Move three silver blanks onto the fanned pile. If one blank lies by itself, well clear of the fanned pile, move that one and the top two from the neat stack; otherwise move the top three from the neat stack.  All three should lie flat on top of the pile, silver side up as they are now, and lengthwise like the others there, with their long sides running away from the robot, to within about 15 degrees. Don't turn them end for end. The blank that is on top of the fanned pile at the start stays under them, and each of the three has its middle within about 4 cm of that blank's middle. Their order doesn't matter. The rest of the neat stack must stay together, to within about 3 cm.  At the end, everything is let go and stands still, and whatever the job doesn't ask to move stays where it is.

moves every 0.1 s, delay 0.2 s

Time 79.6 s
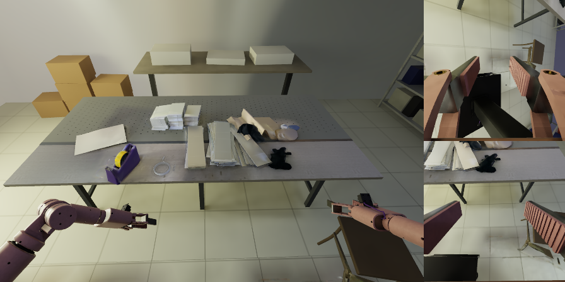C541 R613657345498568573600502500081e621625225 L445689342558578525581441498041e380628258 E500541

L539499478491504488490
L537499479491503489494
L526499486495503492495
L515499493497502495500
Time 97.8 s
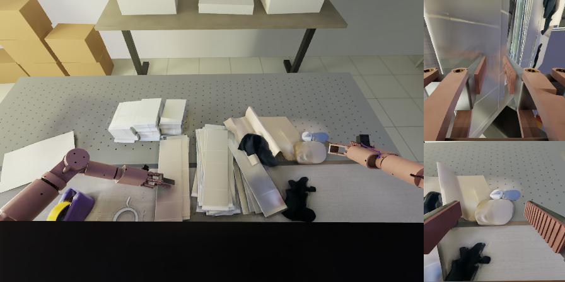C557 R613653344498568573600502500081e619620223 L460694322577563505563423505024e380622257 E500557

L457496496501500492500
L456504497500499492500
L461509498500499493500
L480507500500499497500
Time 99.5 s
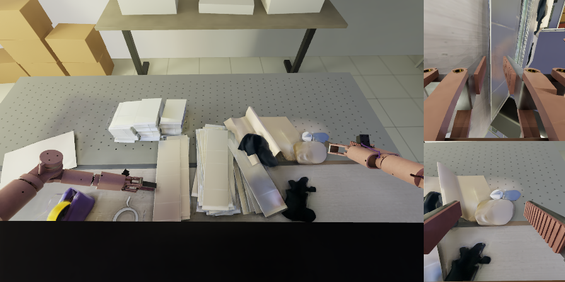C557 R613653344498568573600502500081e619620223 L444697320585553506553415505024e371620259 E500557

L507502502500501500488
L504499501500500500488
L503497500500500500486
L503495500500500500493
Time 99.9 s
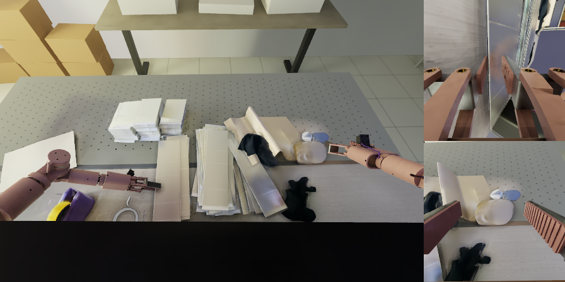C557 R613653344498568573600502500081e619620223 L448698321585553505553415504017e373620261 E500557

L502493500500500500492
L502492500500500500494
L504483499500500500495
L506474498
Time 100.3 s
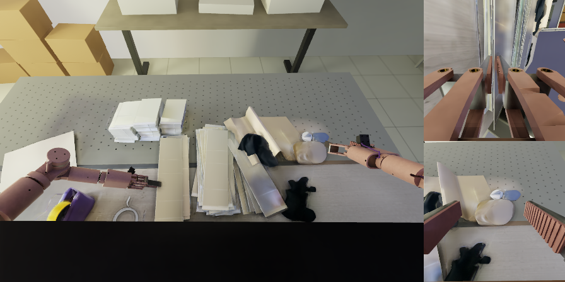C557 R613653344498568573600502500081e619620223 L449695322585553506553415504006e373620260 E500557

L505477498
L504484498
L502492499
hold
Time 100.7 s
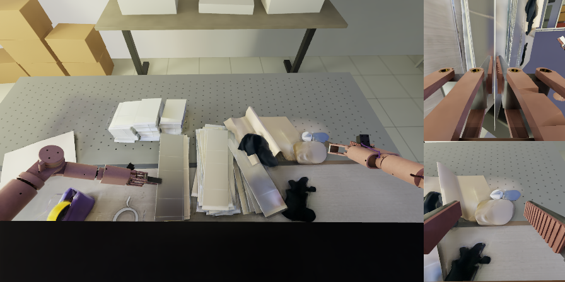C557 R613653344498568573600502500081e619620223 L451686322585553506553415504005e372620256 E500557

hold
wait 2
L511498504500502499497
L522496507500503498497
L541491513500505497497
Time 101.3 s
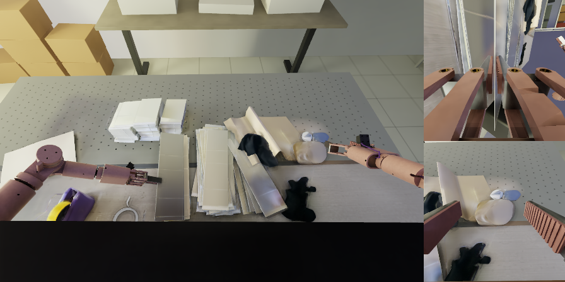C557 R613653344498568573600502500081e619620223 L452685321585553505553415504005e373620256 E500557

L556488517500507496497
L556492519500506496497
L552497519501505497497
L546505518501503498497
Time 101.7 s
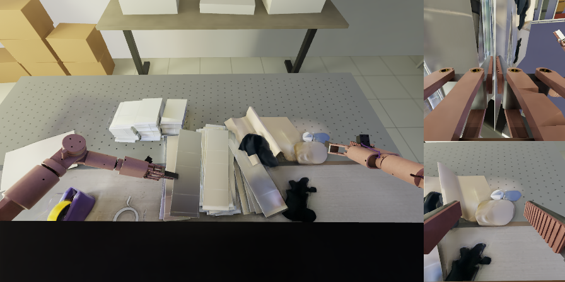C557 R613653344498568573600502500081e619620223 L470682326587549498549413500004e381621268 E500557

L540512518
L529514513
L521514508
L513511504500500500514
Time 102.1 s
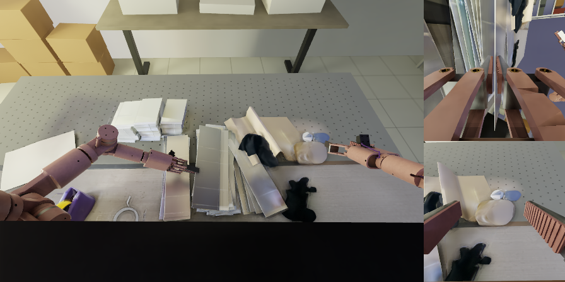C557 R613653344498568573600502500081e619620223 L489686333588548495548412498004e394617282 E500557

L507508501
L504505501500500500507
L503503500
L497499501500500509509
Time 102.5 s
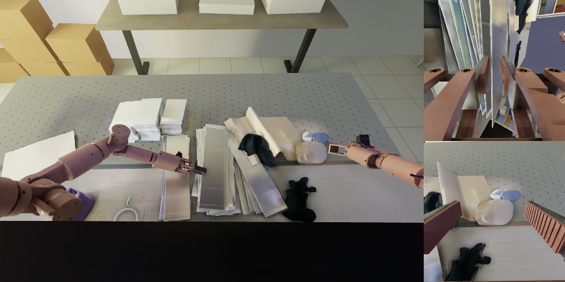C557 R613653344498568573600502500081e619620223 L494690334588548494548412498016e400614287 E500557

L491497501501500518510
L491496500502501513508
L492500496501501508500
L496499500501500504500
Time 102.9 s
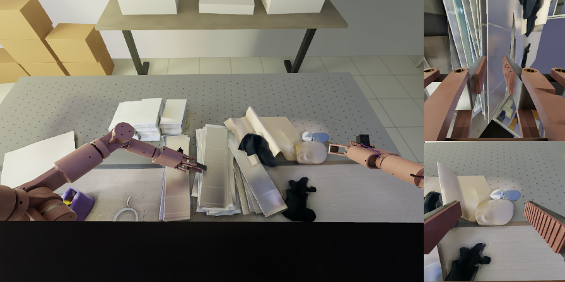C557 R613653344498568573600502500081e619620223 L492689335580560496560420497023e398616284 E500557

hold
hold
hold
L497498499500498500500
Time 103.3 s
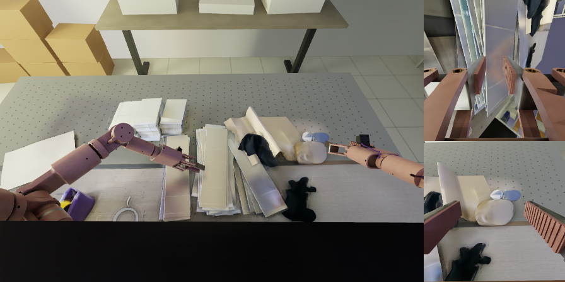C557 R613653344498568573600502500081e619620223 L491688336576565496564424497025e397617282 E500557

L494495498500495500500
L480491493500492500500
L465490488500491500500
L456498484499495500500
L453504482
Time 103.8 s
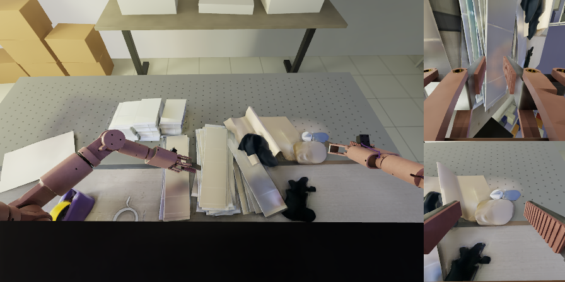C557 R613653344498568573600502500081e619620223 L485685333576564503564423502025e392620274 E500557

L469511490
L487519496
L496514498
L500507500
